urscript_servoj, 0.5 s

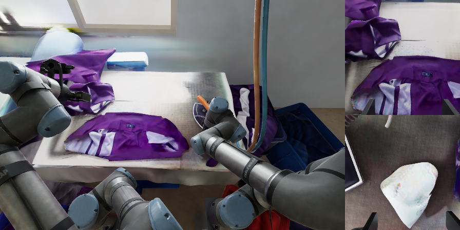R joints -61 -83 -135 -51 90 107, 377 -238 89, 0 0 -100, -98 -19 0, 87. L joints -45 -52 -111 -86 70 42, 372 337 424, 48 -1 -88, -2 -100 0, 87. Camera -82 -28 992, 56 -2 -83, -1 -100 2
servoj([-1.0717, -1.4512, -2.3618, -0.8974, 1.5731, 1.8715]) # right
rq_move(1) # right
servoj([-0.7881, -0.9090, -1.9449, -1.4968, 1.2137, 0.7306]) # left
rq_move(1) # left

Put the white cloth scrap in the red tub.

servoj([-1.0563, -1.6290, -2.4562, -0.6253, 1.5733, 1.8402]) # right
rq_move(12) # right
